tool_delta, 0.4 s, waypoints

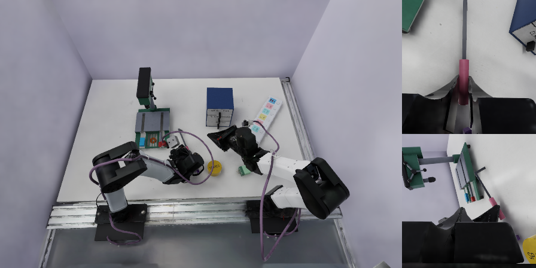R 52 810 474, -55 36 75, 30 93 -23, 0. L -53 927 444, -5 47 88, 83 -48 30, 15. Camera 954, 1 86 51, 100 -1 0

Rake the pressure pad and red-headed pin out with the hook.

R500500500 L498508505498503498485
